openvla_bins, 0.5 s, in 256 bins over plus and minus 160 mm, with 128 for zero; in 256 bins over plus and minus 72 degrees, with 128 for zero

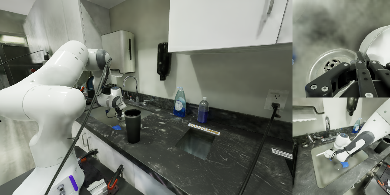R -254 205 1149, 0 82 57, 2 -57 82, 6. Camera 400, -1 -96 -27

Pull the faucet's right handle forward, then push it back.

128 128 128 128 128 129 91
